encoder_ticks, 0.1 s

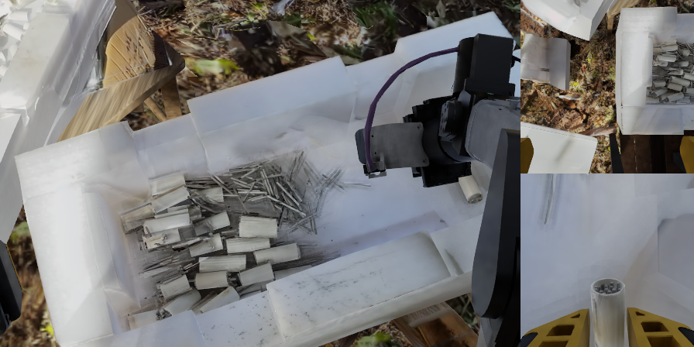R joints -28 119 69 -19 -14 -108, 401 -322 50, 41 5 -91, 91 -14 40, 20. L joints 13 78 98 -83 7 11, 279 193 378, 47 -1 -88, 0 -100 2, 93. Camera 67 8 887, 40 -14 -91, -33 -94 0
1729,3407,2835,1829,1893,817,20,2196,2933,3163,1105,2125,2169,93

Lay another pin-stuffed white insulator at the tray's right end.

1715,3423,2856,1874,1863,808,16,2196,2933,3163,1105,2125,2169,93
